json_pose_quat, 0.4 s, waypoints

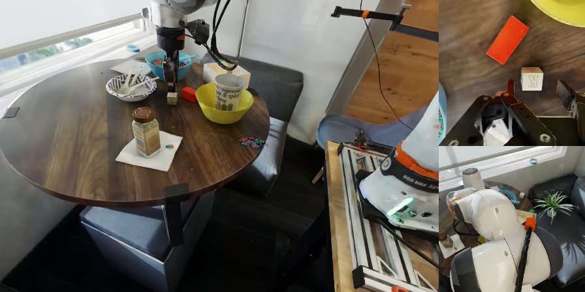R 682 -31 62, -1 0 -100, -37 93 0, 58. Camera 365 513 371, 19 -73 -66, -93 -34 11
{"arm": {"position": [0.682, -0.031, 0.062], "rotation": [0.004, 0.188, -0.982, -0.001], "gripper": 0.058}}

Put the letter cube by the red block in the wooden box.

{"arm": {"position": [0.684, -0.029, 0.031], "rotation": [0.003, 0.187, -0.982, -0.001]}}
